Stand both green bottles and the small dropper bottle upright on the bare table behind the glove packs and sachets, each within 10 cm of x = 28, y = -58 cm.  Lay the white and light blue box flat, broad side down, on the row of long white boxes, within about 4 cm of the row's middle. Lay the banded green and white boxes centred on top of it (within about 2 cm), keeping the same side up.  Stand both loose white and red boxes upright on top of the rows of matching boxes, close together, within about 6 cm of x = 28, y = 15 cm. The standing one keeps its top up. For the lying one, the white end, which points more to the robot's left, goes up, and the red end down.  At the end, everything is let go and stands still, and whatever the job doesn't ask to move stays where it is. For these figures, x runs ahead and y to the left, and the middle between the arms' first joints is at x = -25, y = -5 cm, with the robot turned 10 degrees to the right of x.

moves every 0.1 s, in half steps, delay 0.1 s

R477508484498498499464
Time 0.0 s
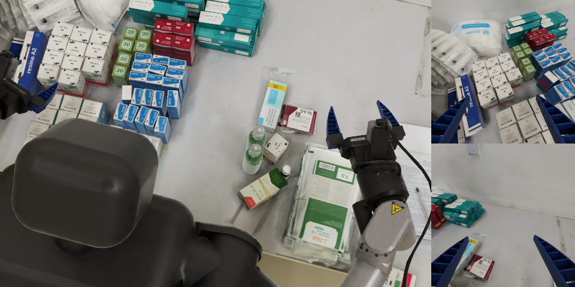C573 R580778355488527596599500512102e548752233 L399781376543559569584501446102e371771272

R454514470496494499464
R423528450494492500478
R405534438494492500500
R395538433492494500500
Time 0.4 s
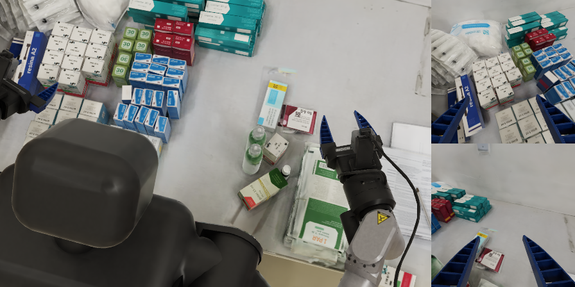C573 R569781348484529594599500516067e543752226 L399781376543559569584501446102e371771272

R394538435492496502500
R394540435490498503500
R395542435490500501500
R395544433487500500500
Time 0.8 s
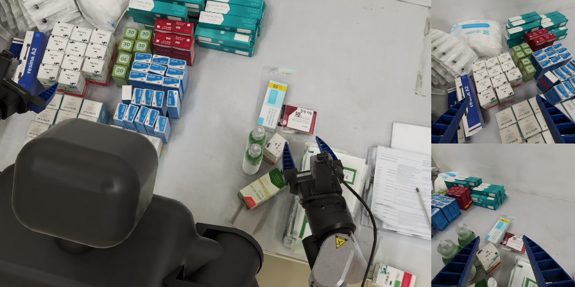C573 R548789335482535592598501519067e530750213 L399781376543559569584501446102e371771272

R399546432485500498500
R419536444487498498500
R437528456491498498500
R468514476
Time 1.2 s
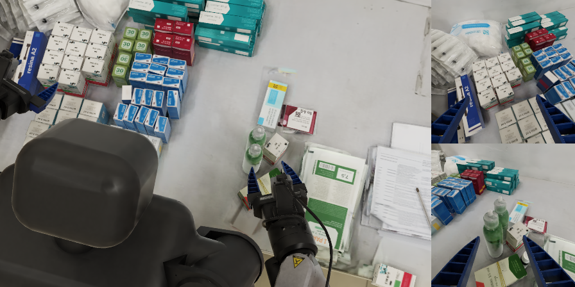C573 R530797323483543589598500519067e518744203 L399781376543559569584501446102e371771272

R487506491
hold
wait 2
R494512521
R488526543500498500500
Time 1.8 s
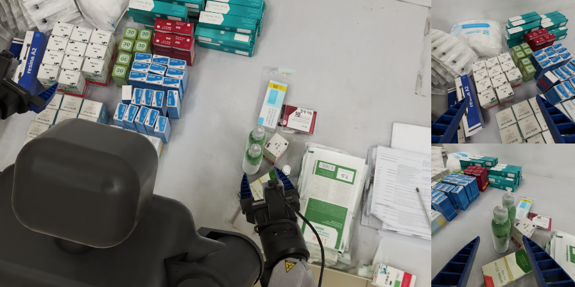C573 R528799322483544588598500519067e515744203 L399781376543559569584501446102e371771272

R482536566
R481544578500496500500
R482536568
R485526550
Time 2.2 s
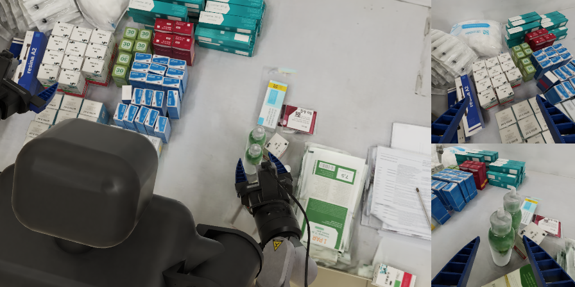C573 R525807334482545587598500521067e518753211 L399781376543559569584501446102e371771272

R492520529
R494514523
R497508511
R499502504
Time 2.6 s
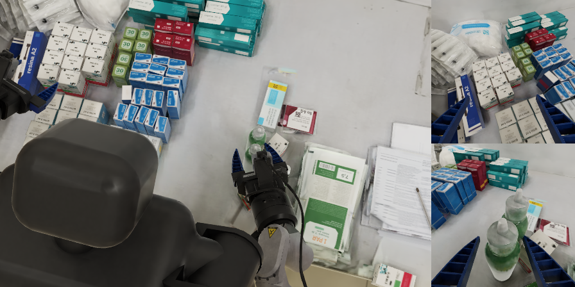C573 R523810339481545587598500521067e518758216 L399781376543559569584501446102e371771272

R501502502500500500460
R501502502500500500460
R501500502500500500460
R499500502500500500460
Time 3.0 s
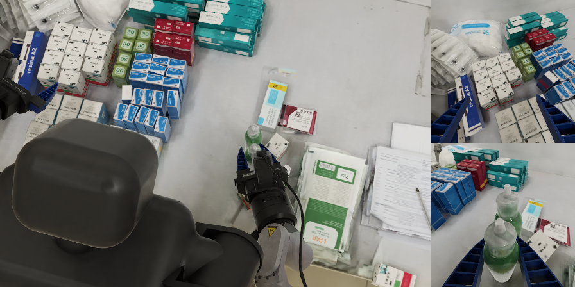C573 R523811340481545587598500521042e518759217 L399781376543559569584501446102e371771272

R499500502500500500460
R500500500500500500460
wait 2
R503472497
R506442492
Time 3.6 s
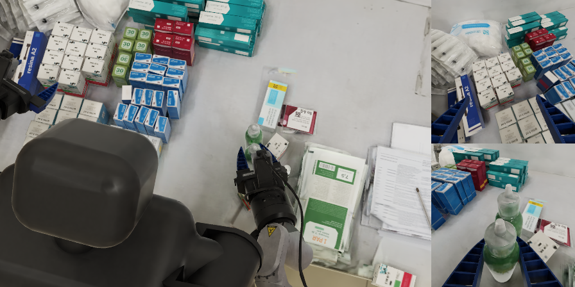C573 R523810340481545587598501521042e518758216 L399781376543559569584501446102e371771272

R520400484503504497490
R528378475
R545390491501506498490
R559412510501508498490
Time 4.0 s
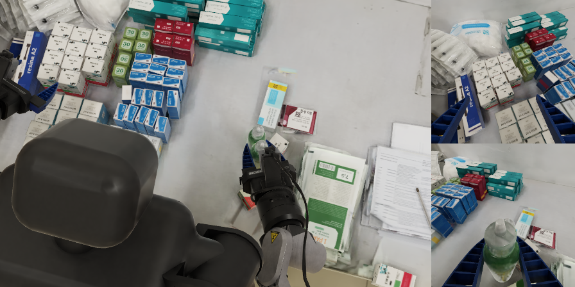C573 R527791337483545588598502519042e520754213 L399781376543559569584501446102e371771272

R581448547501510496490
R598472578501510496490
R604496599503512497490
R601508604503514497490
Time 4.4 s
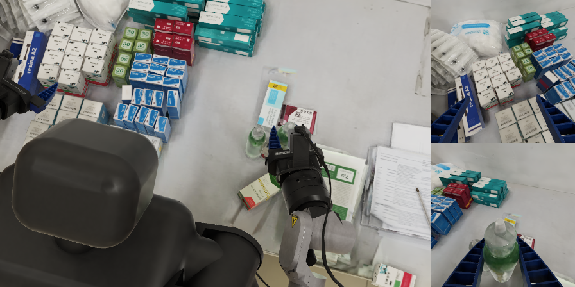C573 R543784347490546588599501511042e531757222 L399781376543559569584501446102e371771272

R593520606502514499490
R592524607502516499490
R588530608502520499490
R584532611502520499490
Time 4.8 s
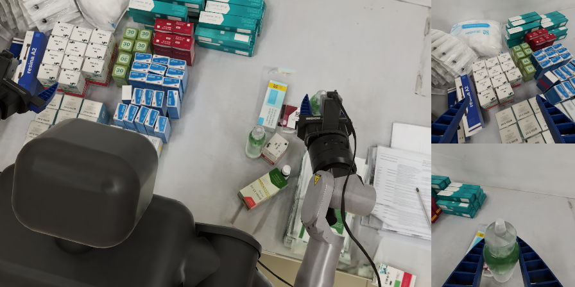C573 R564789367501546589600500499042e539763243 L399781376543559569584501446102e371771272

R580536610502520501490
R580538610504522501490
R575540605502524501490
R569540601502522501490
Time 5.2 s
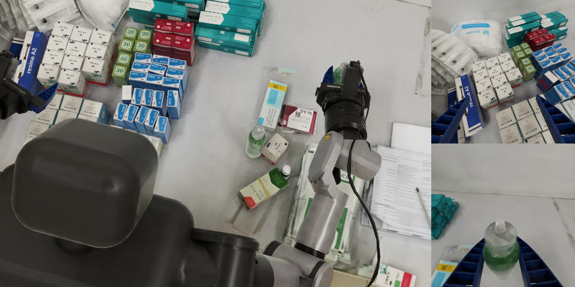C573 R581799388515545588599499483042e541764266 L399781376543559569584501446102e371771272

R552540579502518501490
R537542554501516502490
R517536528500510500490
R504526515
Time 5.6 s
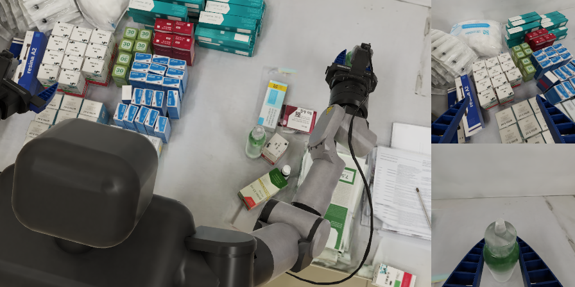C573 R591808401526545585596500471042e540760284 L399781376543559569584501446102e371771272

R502512506
R502502501
R505494503502500499523
R503496503502500499523
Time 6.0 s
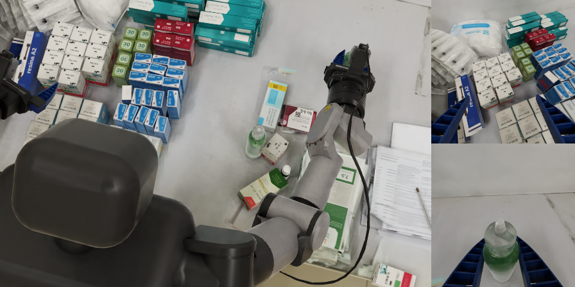C573 R591811403526545585596500471043e540759287 L399781376543559569584501446102e371771272

R502496501500502500520
hold
hold
hold
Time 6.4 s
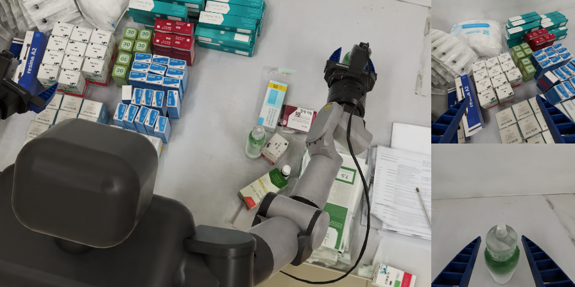C573 R591810403527545585595500470064e539758287 L399781376543559569584501446102e371771272

hold
hold
hold
hold
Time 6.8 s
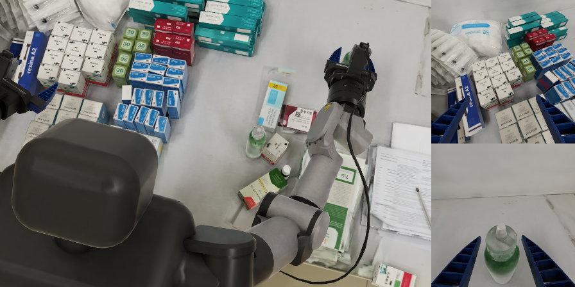C573 R591810403527545585595500470064e539759287 L399781376543559569584501446102e371771272

hold
hold
R493488477500498500500
R485476454500496500500
R474464424500484500500
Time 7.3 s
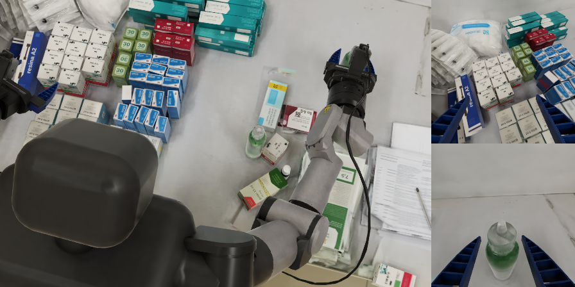C573 R590808400526545585596500471064e540760283 L399781376543559569584501446102e371771272

R462458405498474501500
R451464396496468499500
R435472398496466501500
R425484399496466499500
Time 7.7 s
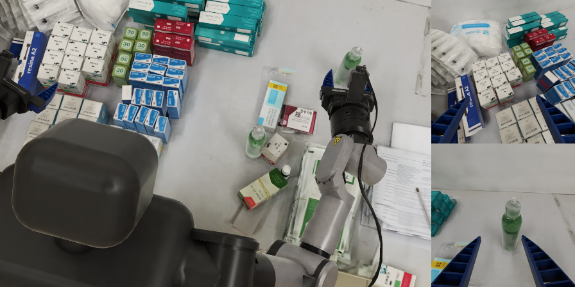C573 R580801382508546588599502490064e543763262 L399781376543559569584501446102e371771272

R419494401495466497500
R412504407495466497500
R413510409494466495500
R408512414496464495500
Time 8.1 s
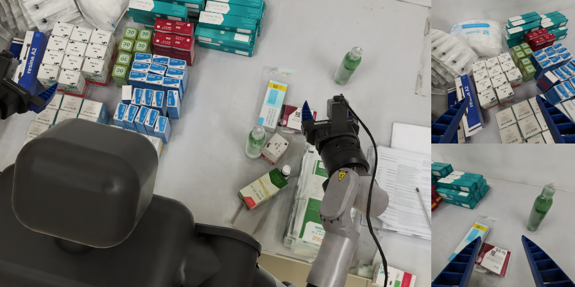C573 R563799363487549586599501515064e544760243 L399781376543559569584501446102e371771272

R405512417497464497500
R401510425496464499500
R397510432496464499500
R410508449496470499500
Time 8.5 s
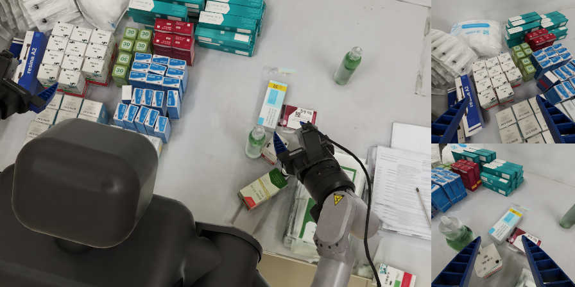C573 R543801347466551579591499540064e542757231 L399781376543559569584501446102e371771272

R426506459496476501500
R459500481500486500500
R486500494
hold
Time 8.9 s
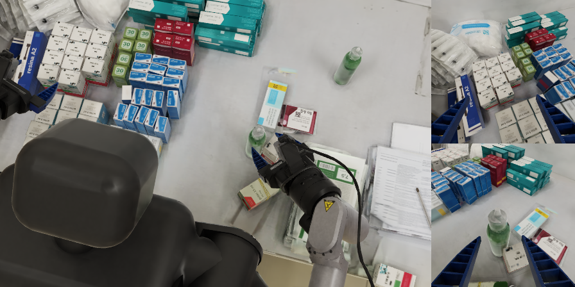C573 R531802340456552573585500552064e541756228 L399781376543559569584501446102e371771272

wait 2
R481516514
R468532526
R464534535
R472530539
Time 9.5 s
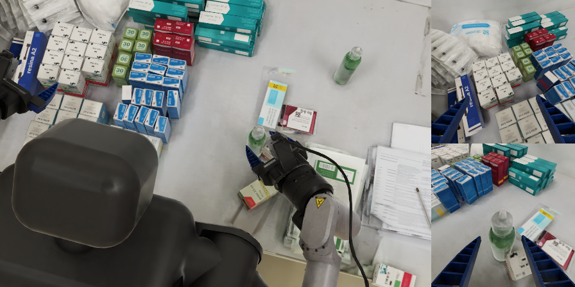C573 R527807343456553573585499553064e539758230 L399781376543559569584501446102e371771272

R480520533
R488514522
R495506512
R497502505
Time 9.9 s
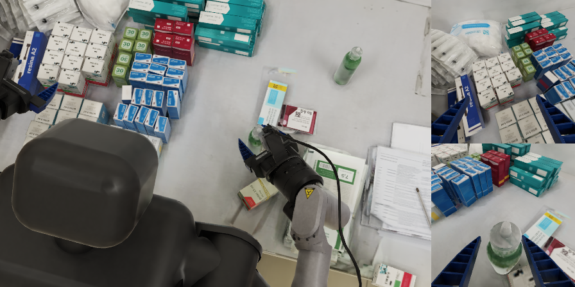C573 R524811349455552573585500553064e538761235 L399781376543559569584501446102e371771272

R499500504500500500460
R499500504500500500460
R501500504500500500460
R500502500500500500460
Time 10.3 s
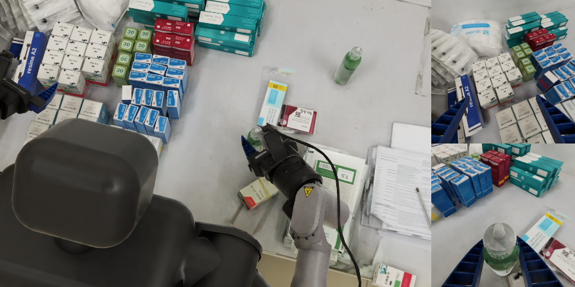C573 R524811349455552573585500553043e538761235 L399781376543559569584501446102e371771272

R500502500500500500460
R500500500498500501460
R501474504
R500448506
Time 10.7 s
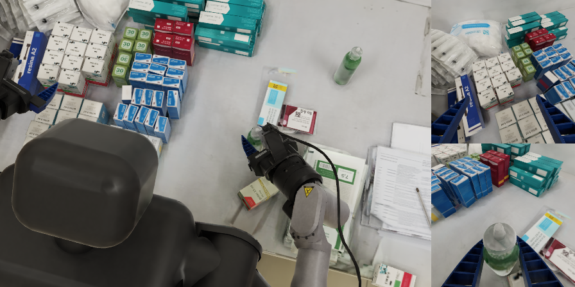C573 R524810349455553572585501553043e539761236 L399781376543559569584501446102e371771272

R504404522504504499490
R505382532504506499490
R523390543506510498490
R541412548505514496490
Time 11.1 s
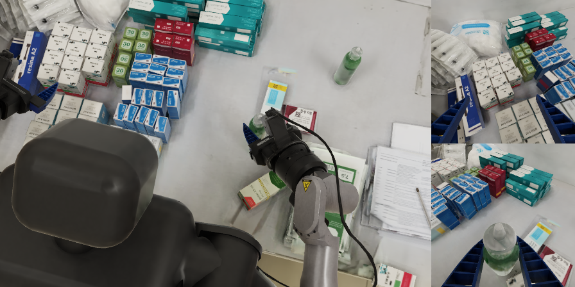C573 R525793353458553574587502549043e544758237 L399781376543559569584501446102e371771272

R575452555504520499490
R598476563506524500490
R618504561504530501490
R621512558504530499490
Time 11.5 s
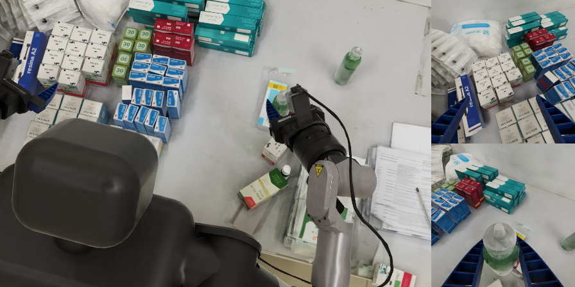C573 R541786364470551580594501535043e549757244 L399781376543559569584501446102e371771272

R621520552502530499490
R621522550502532499490
R620526548502532499490
R619526544501530502490
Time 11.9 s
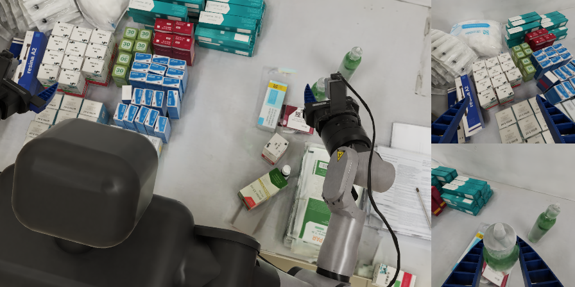C573 R566792374489551585599500514043e550757253 L399781376543559569584501446102e371771272

R621530542501530502490
R623530541500532500490
R613532538500532500490
R603532539500530500490
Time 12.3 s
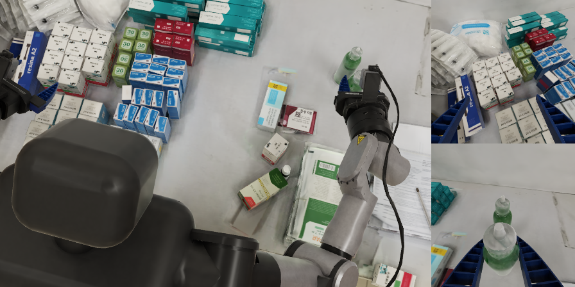C573 R590800381508552585600500491043e551757265 L399781376543559569584501446102e371771272

R573538529501522502490
R547538519501516502490
R522534510501510502490
R509522508
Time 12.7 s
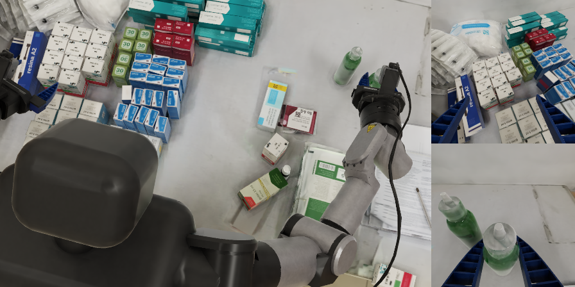C573 R604809385520553582597500477043e551755276 L399781376543559569584501446102e371771272

R502508506
R504498505
R501496502500502500522
R501496502500502500522
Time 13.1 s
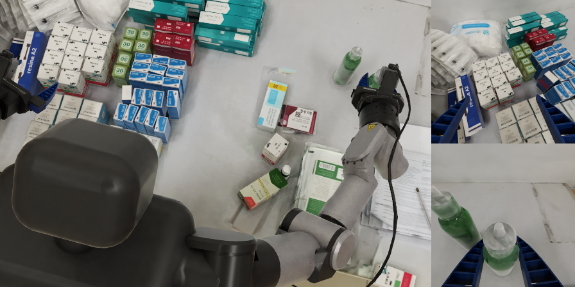C573 R605811386521553582597500476044e550754278 L399781376543559569584501446102e371771272

R501496502502500499519
hold
hold
hold
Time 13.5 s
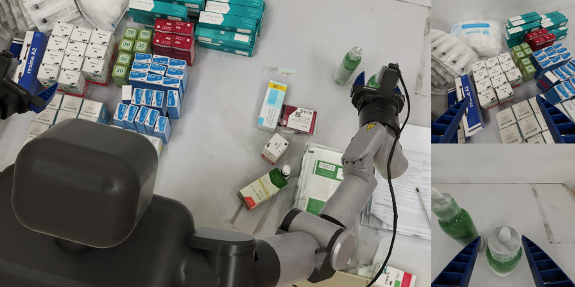C573 R605811386521553583597500476064e550755278 L399781376543559569584501446102e371771272

hold
R495484474
R488468451
R478462425497490497500
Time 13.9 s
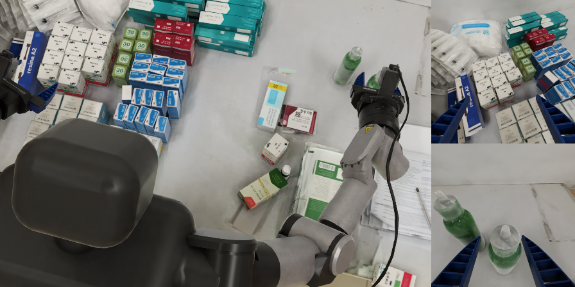C573 R604808384521552583597501475064e550755273 L399781376543559569584501446102e371771272

R469458415494484495500
R449472413492470486500
R428486417491458478500
R421502421488454481500
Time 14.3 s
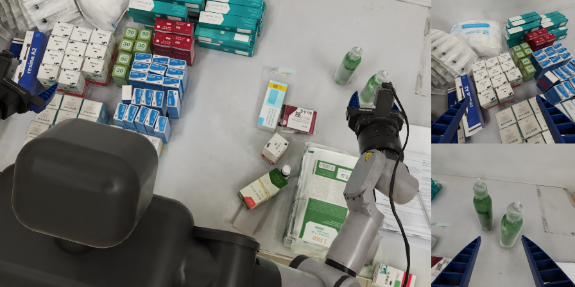C573 R595801368511554583599493492064e552756255 L399781376543559569584501446102e371771272

R420506425485452486500
R425506430479452492483
R426506432474452495483
R428506438469452494490
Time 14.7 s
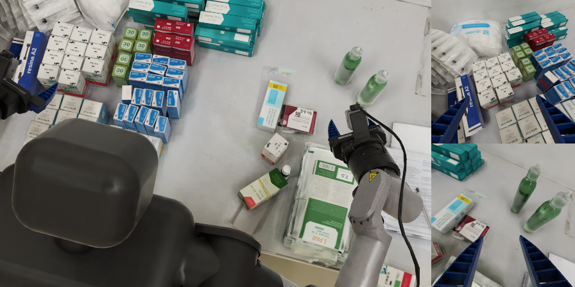C573 R578802353487564576595486528053e555750243 L399781376543559569584501446102e371771272

R428510440465452496500
R429510442469450492500
R430510445472450491500
R427518442475448493500
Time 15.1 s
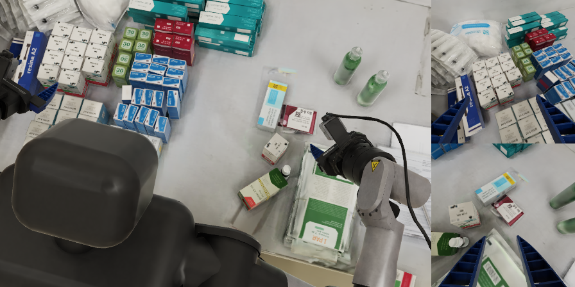C573 R563804340468580551579492561048e562741244 L399781376543559569584501446102e371771272

R429520442479446492500
R440518451483456492500e523462516
R453516460488464493500e523460514
R476510476494478495500
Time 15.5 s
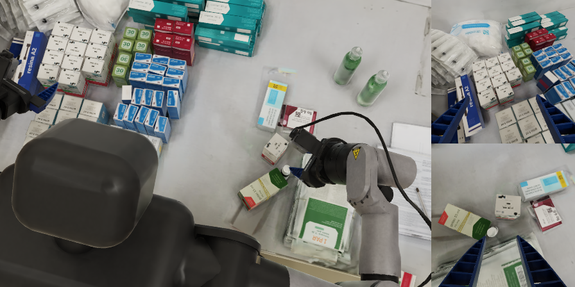C573 R550808329460588527553499585048e566736248 L399781376543559569584501446102e371771272

R490504493498492501500
hold
hold
hold
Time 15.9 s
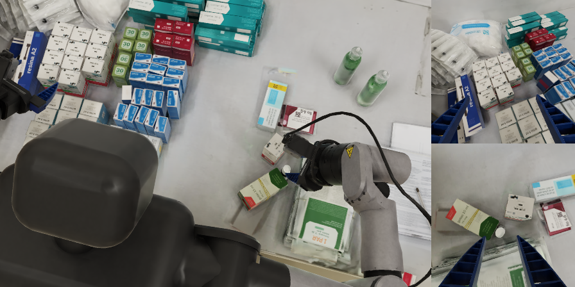C573 R549809327459588523548500588048e567734249 L399781376543559569584501446102e371771272

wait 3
R490524501
R478548504
R474556505
R476552511e493518512
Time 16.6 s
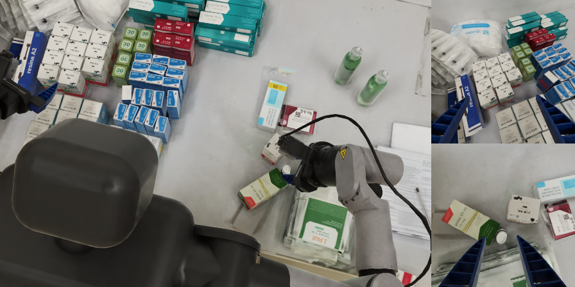C573 R546815328459588522548500588048e566737250 L399781376543559569584501446102e371771272

R484538509e497508511
R490526503
R497514503
R499504502
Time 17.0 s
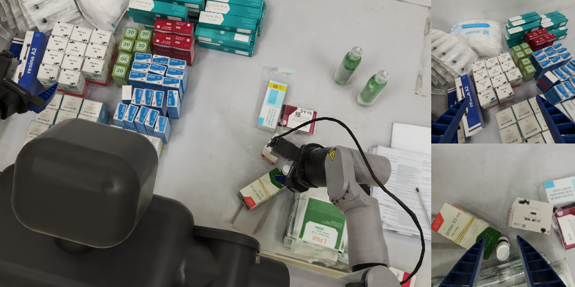C573 R543822329458588522548501588048e565739252 L399781376543559569584501446102e371771272

R501500504501502498460
R501502502501502498460
R499502498500500500466
R501502498500500500479
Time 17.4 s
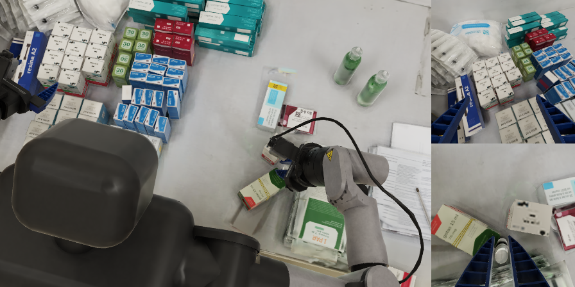C573 R542822330459588523548500588021e564739252 L399781376543559569584501446102e371771272

R501502498500500500479
R501502498500500500479
hold
R502472501500504500490
R504442505500508500490
R510400526502522499490
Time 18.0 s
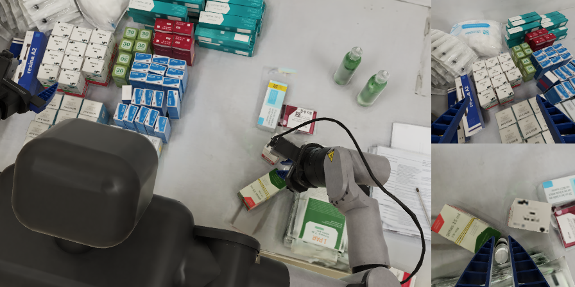C573 R543819329459588523550501586021e565738251 L399781376543559569584501446102e371771272

R515380537502534499490
R529396562504542499490
R540424580504548501490
R551460602506548500490e508492550
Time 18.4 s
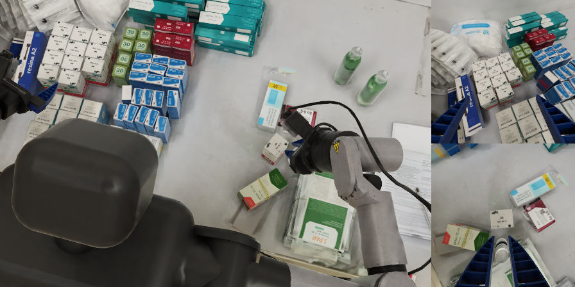C573 R547800338467588533573502569021e569730252 L399781376543559569584501446102e371771272

R560486614506548500490e501508566
R565514608502546499490
R565526608502546501490
R566538606502546501490
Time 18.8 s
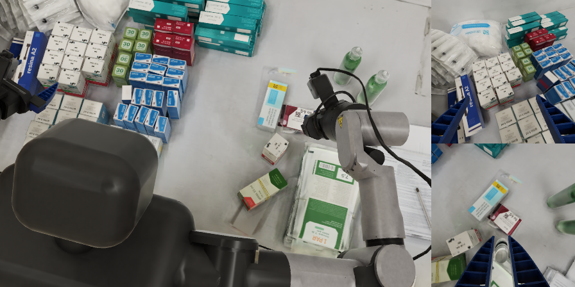C573 R561800359482588544592500538021e568732264 L399781376543559569584501446102e371771272

R568544603500544500490
R563550594498544501490
R559552589500544500490
R539556564500536500490
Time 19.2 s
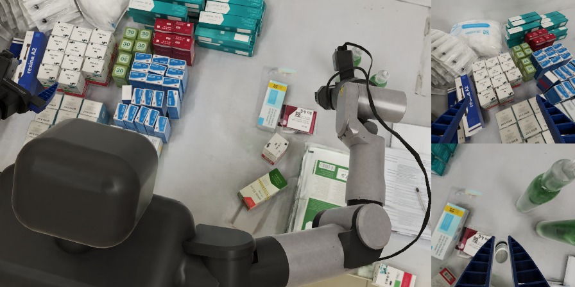C573 R576811377498589546600500505021e561738282 L399781376543559569584501446102e371771272

R520554540501528502490
R508542521501516502490
R503528512
R500510508
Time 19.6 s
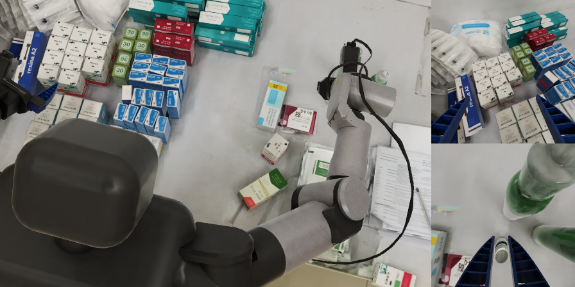C573 R581821384505589546599500488021e554740293 L399781376543559569584501446102e371771272

R498500507
R497496505502500499525
R497498505502500499525
R497498505502500499520
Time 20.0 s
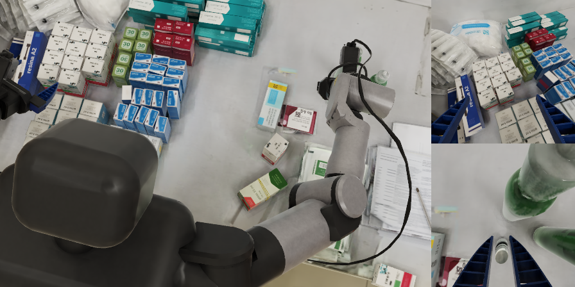C573 R581822384506589546599500488033e553740294 L399781376543559569584501446102e371771272

hold
hold
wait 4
R499472488498496501500
R497446476498492501500
